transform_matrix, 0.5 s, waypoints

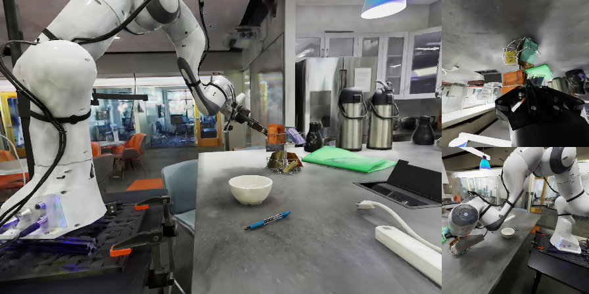R 631 417 169, 76 -24 -61, 29 96 -2, 0. Camera 282 -565 276, 14 98 -16, 99 -15 -4
matrix: -0.587 0.287 0.757 0.631 0.156 0.958 -0.242 0.417 -0.795 -0.024 -0.607 0.169; gripper: 0.000

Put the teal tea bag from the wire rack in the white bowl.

matrix: -0.583 0.298 0.756 0.616 0.185 0.955 -0.233 0.418 -0.791 0.004 -0.612 0.166
